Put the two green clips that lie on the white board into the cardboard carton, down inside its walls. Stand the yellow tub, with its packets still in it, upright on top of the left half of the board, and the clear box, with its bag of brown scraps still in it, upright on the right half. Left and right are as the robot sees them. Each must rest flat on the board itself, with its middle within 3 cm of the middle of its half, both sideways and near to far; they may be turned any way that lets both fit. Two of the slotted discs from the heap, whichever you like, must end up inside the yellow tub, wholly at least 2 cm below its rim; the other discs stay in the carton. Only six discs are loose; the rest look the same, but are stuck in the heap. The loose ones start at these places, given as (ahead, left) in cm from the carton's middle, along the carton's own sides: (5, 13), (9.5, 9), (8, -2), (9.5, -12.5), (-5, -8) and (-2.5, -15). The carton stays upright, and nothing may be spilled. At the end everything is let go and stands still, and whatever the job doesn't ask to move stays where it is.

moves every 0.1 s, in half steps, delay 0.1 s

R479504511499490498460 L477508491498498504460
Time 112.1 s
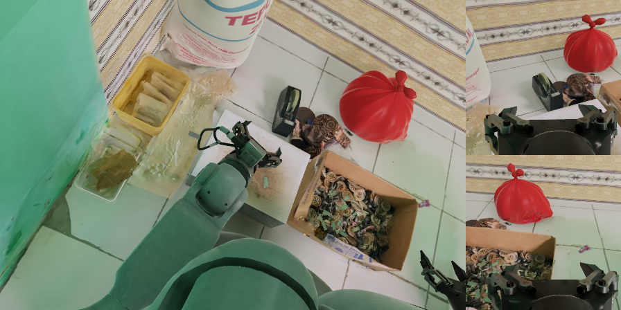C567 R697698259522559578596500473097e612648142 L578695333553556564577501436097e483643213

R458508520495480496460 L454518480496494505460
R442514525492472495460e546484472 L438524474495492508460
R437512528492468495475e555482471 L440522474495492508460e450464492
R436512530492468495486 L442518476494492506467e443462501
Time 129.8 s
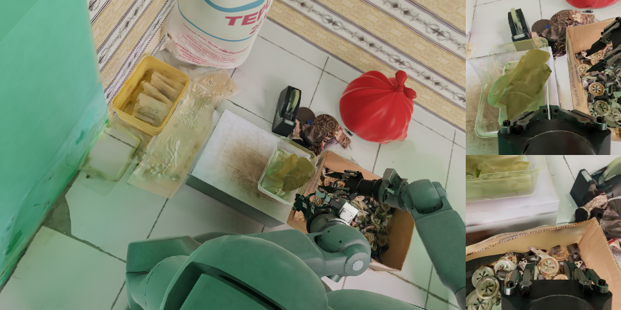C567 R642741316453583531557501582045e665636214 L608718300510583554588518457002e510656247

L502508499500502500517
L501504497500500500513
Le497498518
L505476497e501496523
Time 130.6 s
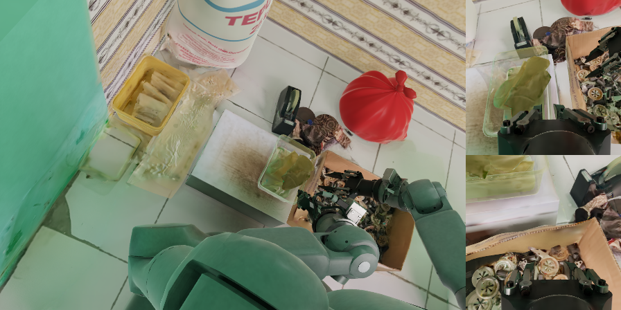C567 R642741316453583531557501582045e665636214 L609710299510582556588518457017e510655252

L483438506511502488516
L466454514513500487510
L460466519512500485500
L449484524511502488500
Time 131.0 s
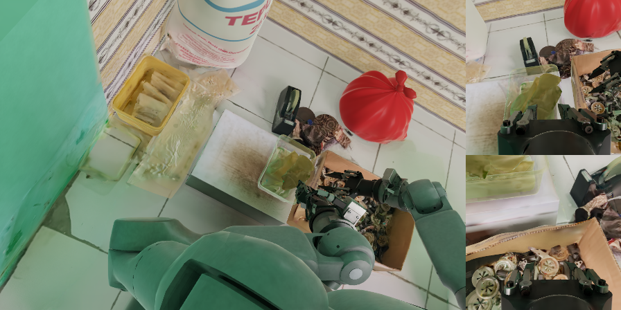C567 R642741316453583531557501582045e665636214 L603699303517576563589515458032e501653255

L449492524510502489500
L467500512506500494500
L473498510504500495500e462486489
L471498514505500492500e455482486
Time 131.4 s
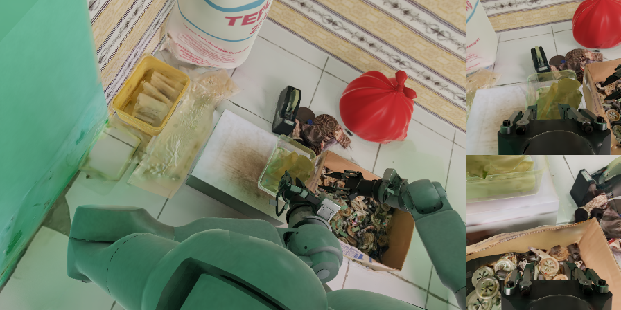C567 R642741316453583531557501582045e665636214 L595697308522570567590512457032e487647258

L463500517504498495500
L479498511502500496500
L484498508502500496500
L484498508504500495500e476488489
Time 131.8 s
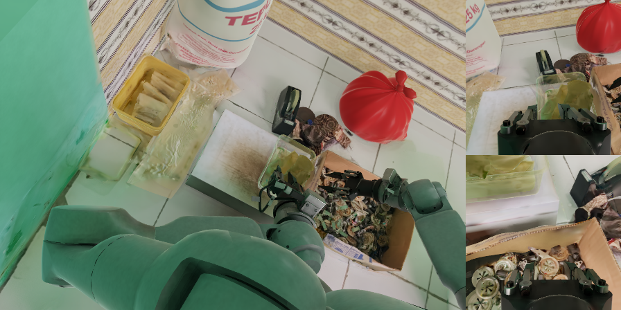C567 R642741316453583531557501582045e665636214 L589697310525568569590511457032e480644257

L485500507e479490485
L486502504
L488498508502498496500
L487498506
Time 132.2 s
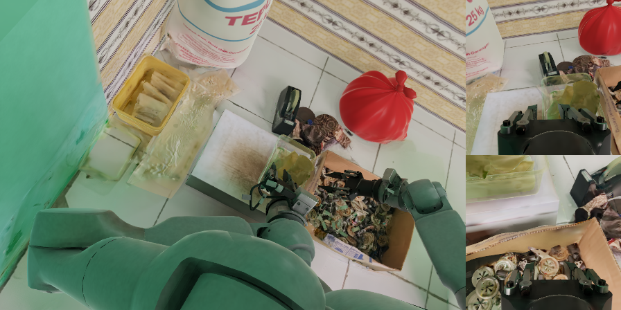C567 R642741316453583531557501582045e665636214 L586697312526566571590510458032e476642255

L486500504502500496500
L493498504
Le497500488
Le501504487
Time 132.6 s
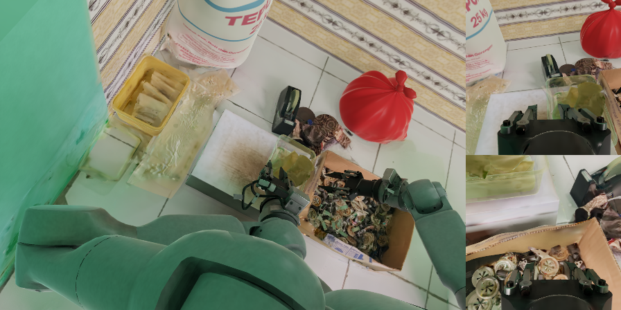C567 R642741316453583531557501582045e665636214 L584696313527564572590510458032e473640256

L500502496
hold
hold
L502502503e502502499
L503504515501500497500e501502494
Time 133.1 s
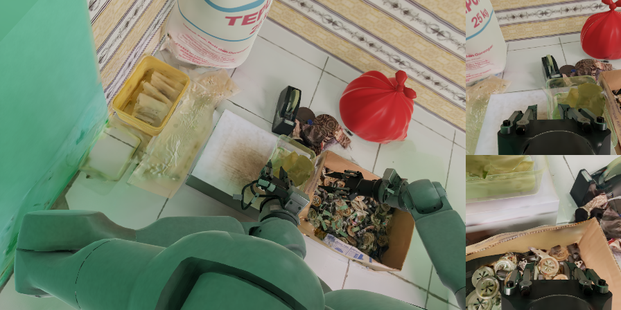C567 R642741316453583531557501582045e665636214 L584696313527564572590509458032e473640254

L501508535502498496500e501502490
L494514554504496495500e501504483
L489516569506496491500e499504477
L479520582508496490500e498502471
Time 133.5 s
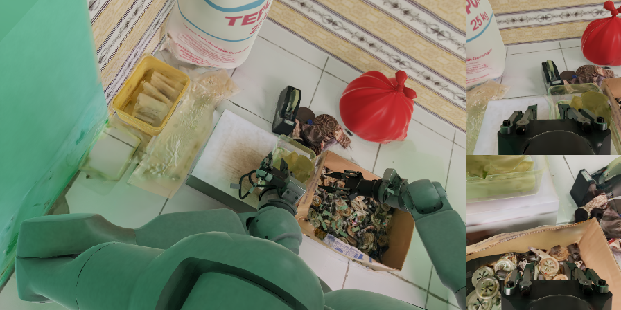C567 R642741316453583531557501582045e665636214 L585697321530561573591506458032e474641251

L468524590507496493500e498504468
L453526597508496495500e500504467
L437530598508496495500e499504462
L420536594508496497500e498502461
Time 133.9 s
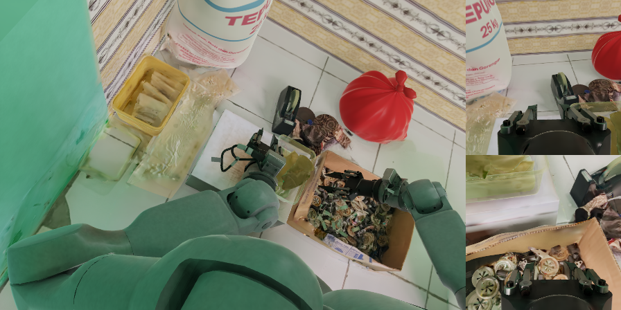C567 R642741316453583531557501582045e665636214 L580701339534555577591502458032e473642245

L403542586507496500500e500502460
L390544576e500500460
L379548564502498503500e498498461
L373548551500498504500e499498462
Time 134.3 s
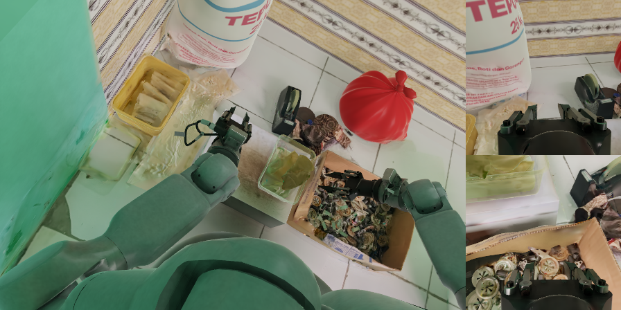C567 R642741316453583531557501582045e665636214 L562708356534551579591503458032e473642237

L369552532498498504500e499498462
L372548519496500505500e501496464
L378546507494500506500e499496469
L391538501496498505500e500496474
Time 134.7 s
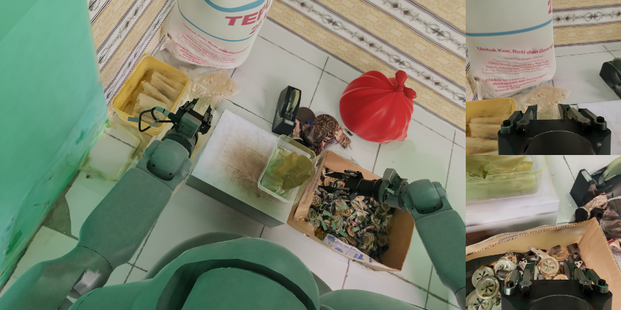C567 R642741316453583531557501582045e665636214 L538717362534554577590505457032e473641230

L410532496496498505500e500496478
L432524491e501498483
L459514495e501498490
L481508496e500500496
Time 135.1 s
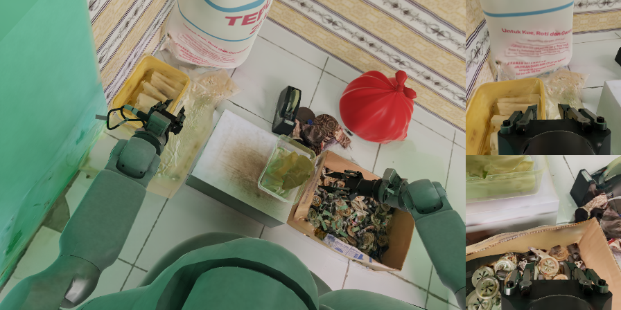C567 R642741316453583531557501582045e665636214 L523723361532556576590506457032e473641226

L494502499
hold
hold
hold
hold
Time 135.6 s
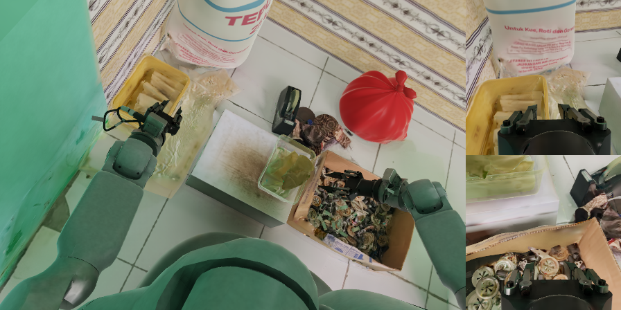C567 R642741316453583531557501582045e665636214 L522723361532556576590506457032e473641225

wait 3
R497518502
R492534503
R489532502 L500520507
R491522504 L500540514497500499500
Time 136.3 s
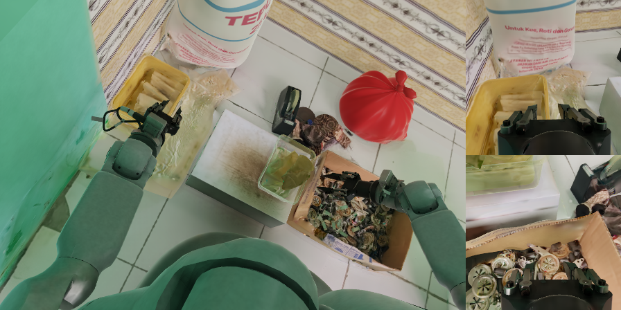C567 R642745316453583531557501582046e663636216 L521724361532556576590506457032e474641226

R497518502 L505546518
R497516502 L506540520
R497512502 L507536519
R496508505 L508534516
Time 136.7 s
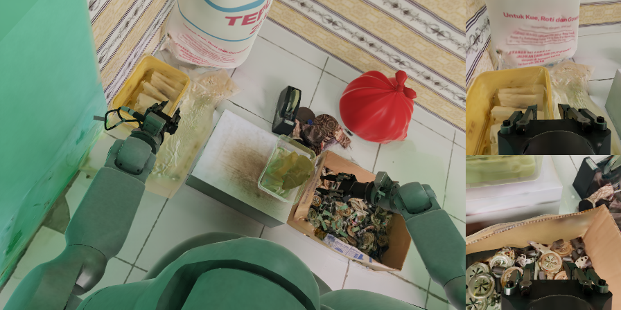C567 R642749316453583531557501582046e661637219 L521732364532557576590506457032e477644231

R496504505500500500460 L506518510500500500467
R498500504500500500460 L505506504500500500467
R497500502500500500465 L504500502500500500479
R497500502500500500465 L504498502
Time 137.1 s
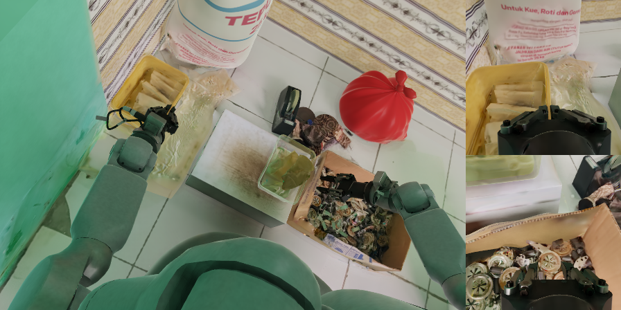C567 R642750317453583531557501582036e660637220 L522736366532557576590506457003e479645234

R497500502500500500465 L504498502
L504498502
R498492501 L506486501
R500484500 L507472500
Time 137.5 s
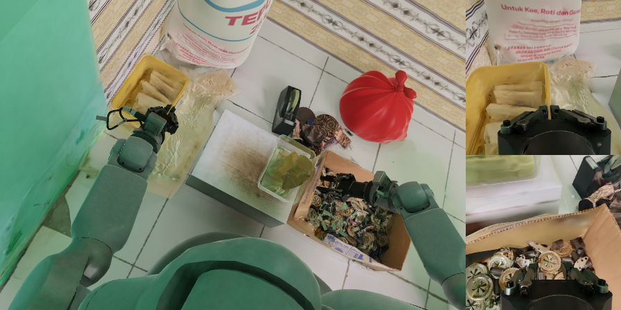C567 R641749317453583531557501582036e660637219 L522735366532557575590506458003e478645233

R499464498 L512452497
R499452498 L512436497
R501466502 L510452501
R500486500 L505476504
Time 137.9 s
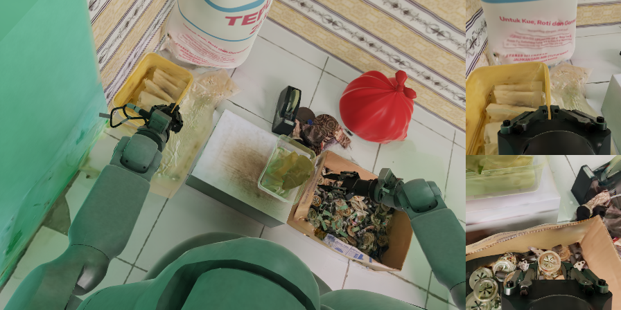C567 R641743317454583531557501582036e664636216 L524728364532558575590505457003e476643230

L497494502
L497496502
L498496504
L499496503
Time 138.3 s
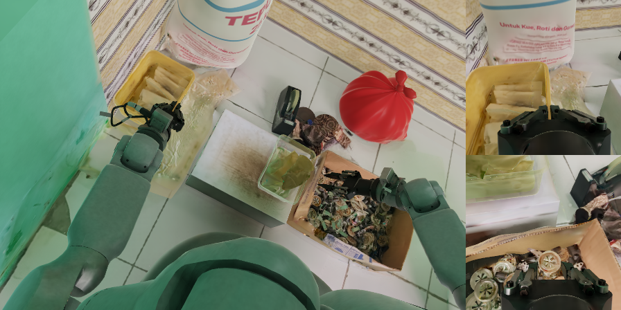C567 R641742317454583531557501582036e665636215 L525726364532557575590506457003e476643230

hold
hold
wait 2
L503472498
L508442495
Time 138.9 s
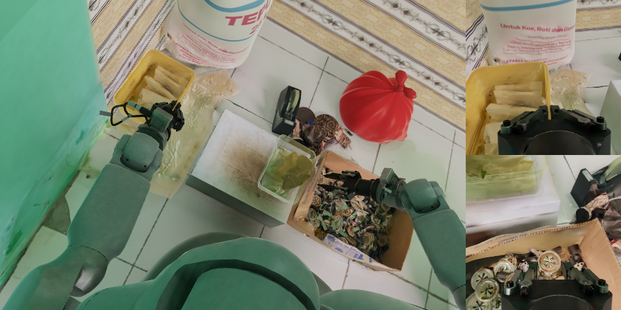C567 R641742317454583531557501582036e665636215 L524725364532558575590505458003e476643229

L509448499
L517446496
L517442486
L524432489
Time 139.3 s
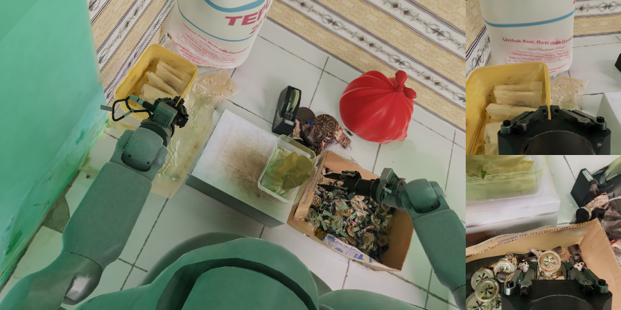C567 R641742317453583531557501582036e665636215 L526715363531558575590506458003e473641226

L537440483
L545448474
L535468477
L539478475
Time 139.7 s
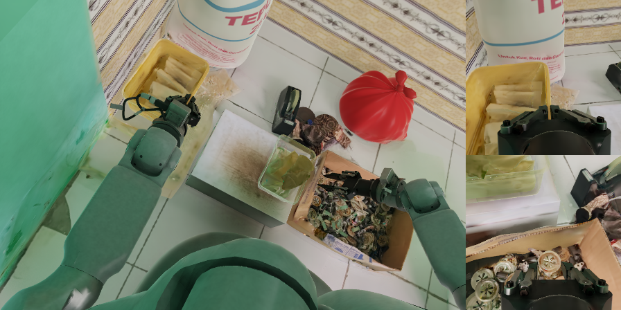C567 R641742317453583531557501582036e665636215 L532704359532557576591505458003e473639222

L547486465
L564492456
L564494459500500500497
L563498457e507500488
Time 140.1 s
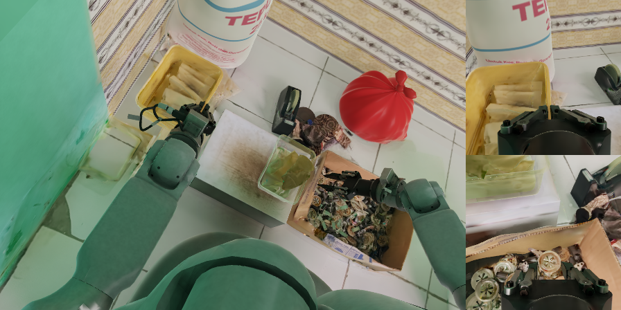C567 R641742317453583531557501582036e665636215 L541701353531557576591506458003e475640218

L564498456e500498493
L563498457
L564498459
L563500457
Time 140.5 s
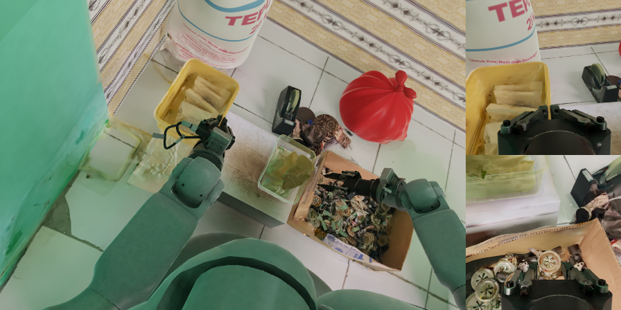C567 R641742317453583531557501582036e665636215 L552701345530558576591506459003e477641215

L564498459e504504502
R500470500501498502490 L563496462501500497497e498502511
R500440500 L563494462
R503450505 L546494475
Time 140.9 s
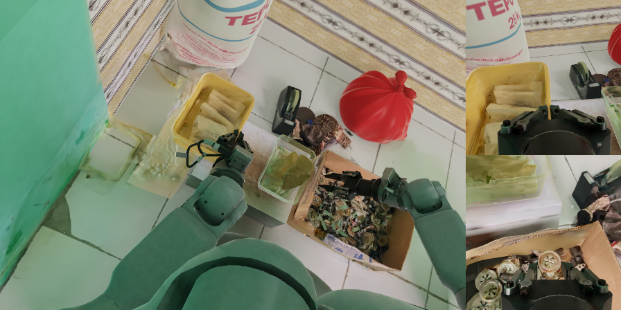C567 R641739316453583530557502582036e666635213 L563702336530558576591506459003e479642215

R500448504506496501490 L537494481e498504516
R497436499504496502490 L537494481e497504521
R500432500504498502490 L548494474
R492430498504496502490 L551494472
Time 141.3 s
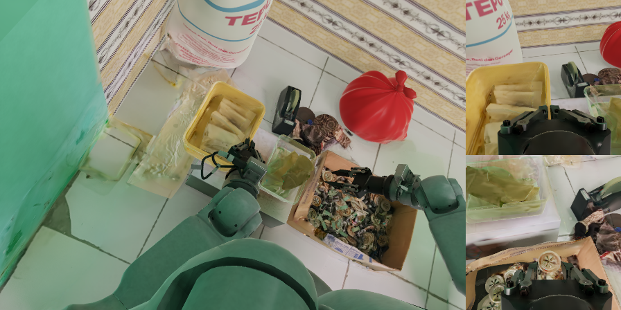C567 R640727316451581531555502583036e671633208 L570702331530558576591506459003e480642216

R482428495504494502490 L552496469
R484444498504496502490 L545498474e502508522
R478452495504494502490 L531512482e494506535
R466450488502494503490 L526520488
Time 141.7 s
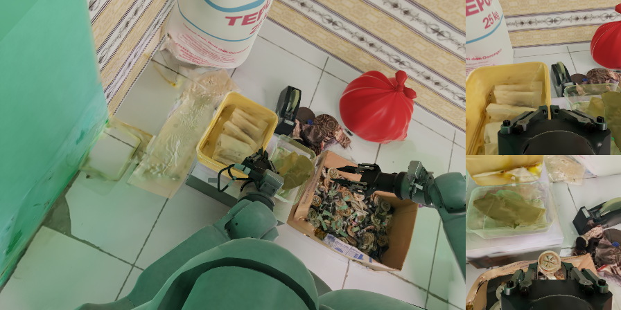C567 R637715315448580531553501585036e675631204 L578702326530558576591506459003e483644216

R454448487502492503490 L520530487
R449454483504492502490 L512530492
R446458483504492502490 L507516500502498499528e495504525
R444460484501492502490 L507504500500500500528e491502530
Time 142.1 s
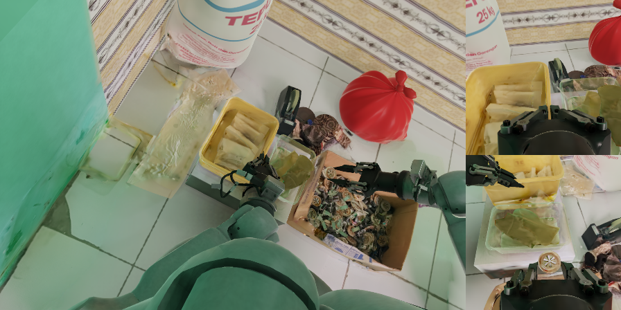C567 R628705312445578529549501587036e677630201 L581707325530557576591506460005e483645219

R441464490501492502490 L506502498500502500522
R436468493504492502490 L506504494500502500506
R431474499503492501490 L501484480
R427480502501494502490 L495462470
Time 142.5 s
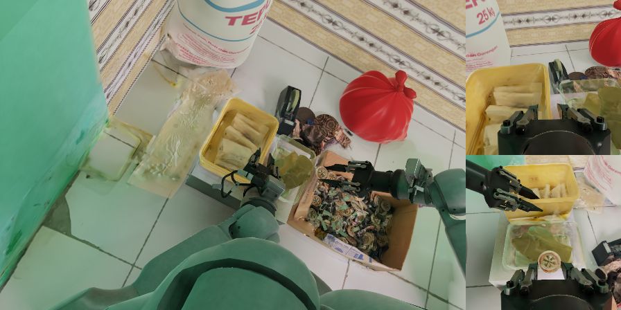C567 R617699309443577527545501590036e677631201 L581706325530557577591506460030e481645222

R426486510501494502490 L483452463e462476493
R429492515 L477450465e456472495
R426496519502496499490 L465464468
R426494522 L453474471
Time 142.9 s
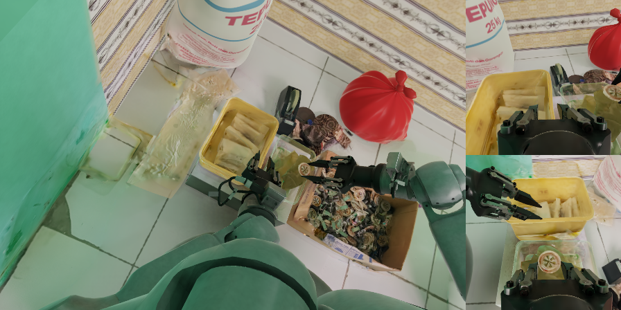C567 R603697311442577526542501591036e673633205 L577697319530557577591506459030e474639220

R425494520500494500490 L440486481
R428496520 L439490487
R430498521e456520535 L436496486
R429500519502496499490e454520532 L436496486
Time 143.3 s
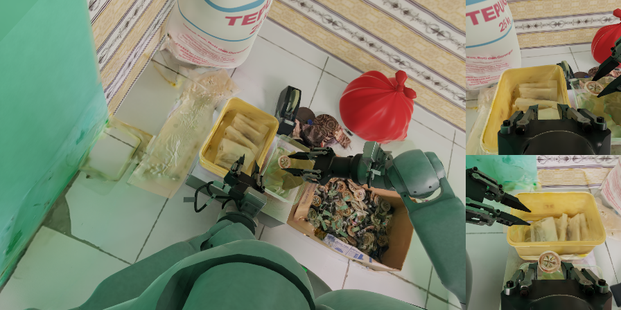C567 R589696315442578524540501592036e667635212 L565694315531557576591506459030e463629217

R425498520 L436496486
R428498520 L438496488
R455500512 L463498491
R462500510500496500490 L469498492
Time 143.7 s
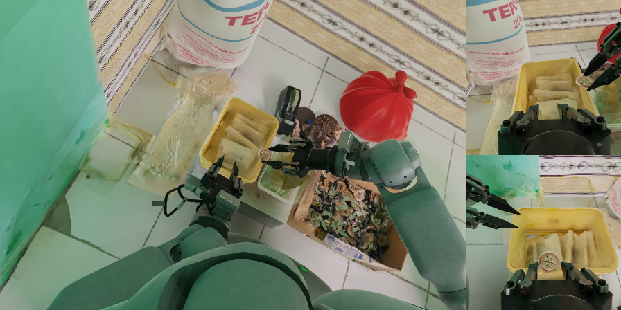C567 R576696318441577524539501592036e659638218 L552693313531557576591506459030e454618215

R463504512 L465496494
R458498513 L461500492
R472498508 L475498495
R479500509e496490519 L482500495
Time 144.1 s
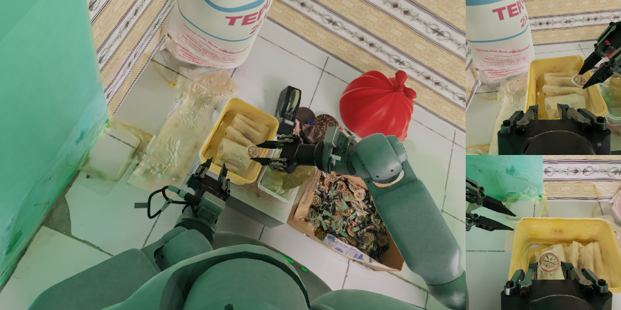C567 R569696320441577523537501593036e655639222 L545693312531557576591506459030e450611215

R480502510e500488522 L483498496
R483502506 L482500495
R483502504 L485500495
R484500505 L485500495500502500500
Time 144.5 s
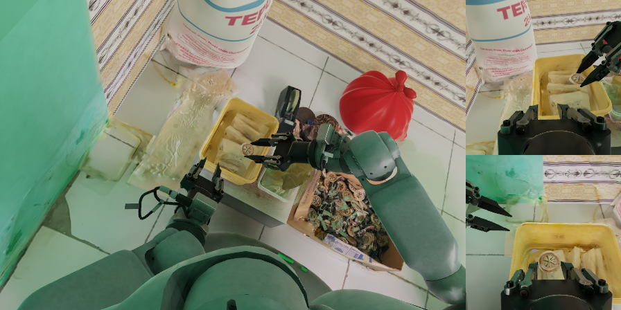C567 R566696321441578523537501593036e654638225 L542692311531557576591506459030e448607214

R484500508 L485500495
R484500508499498498490 L486500497
R489500505e502488518 L491502497
R495498503e506490510 L496502498
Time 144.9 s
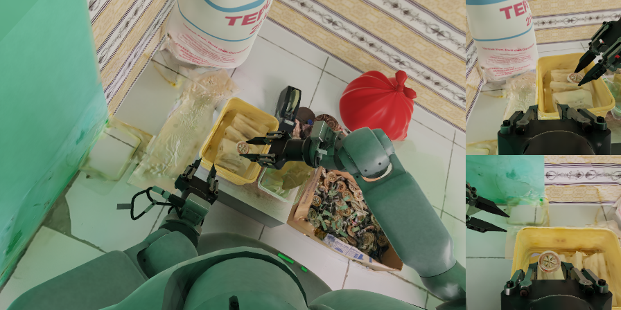C567 R562696322441578522537502593036e652638226 L539692311531557576591506458030e447604215

hold
R504502502
R502502503
R502502503
hold
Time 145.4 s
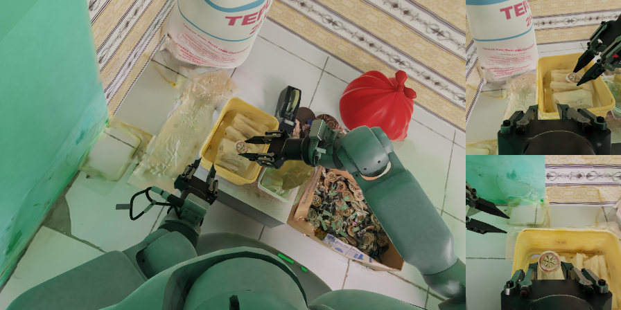C567 R562696322441578522537502593036e653637228 L539692311531557576591506458030e446604214

hold
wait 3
R494520502
R489540505
R484556501
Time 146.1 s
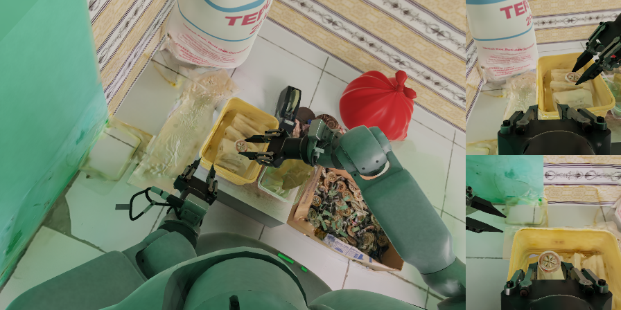C567 R562698323442578523537500593036e652637228 L539692310531557576591506458030e446604214

R482558502
R482552502
R484548501
R490528499500500500514e495498508
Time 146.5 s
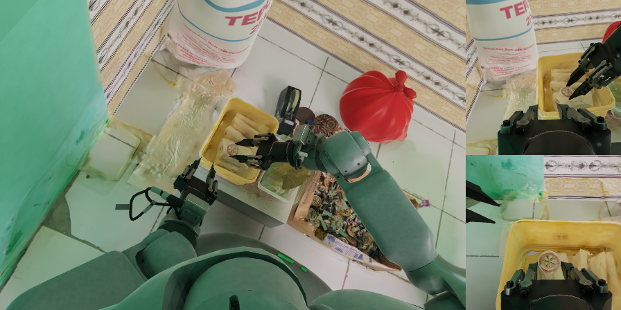C567 R559709324442578522537501593036e647639229 L539692310531557576591506458030e446604214

R495510496500500500511e505494504
R502502499500500500508
hold
hold
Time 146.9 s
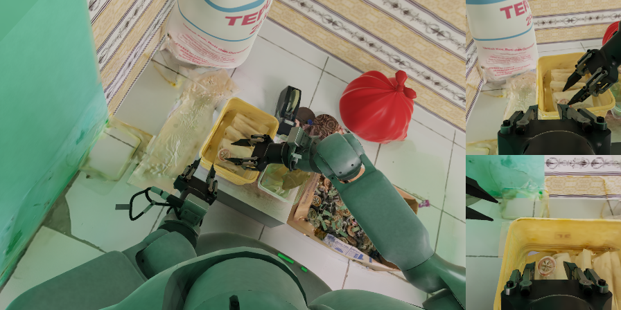C567 R557711324441578523537500593045e646639229 L539692310531557576591506458030e446604214

hold
hold
R511470495
R521440491
R538426492503502501500
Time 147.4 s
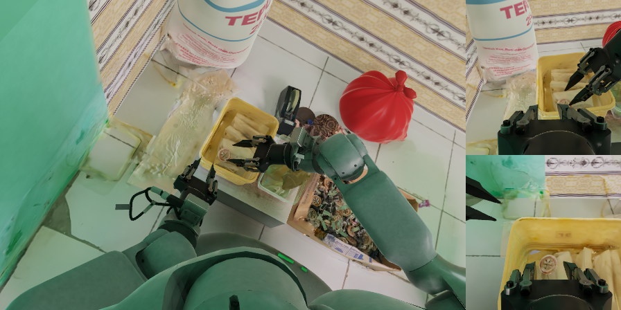C567 R559708323442578522537502593045e649638228 L539692310531557576591506458030e446604214

R548430490504506502500
R563458488502510503500
R569478489502514503500e551494453
R574496486502516503500e546498446
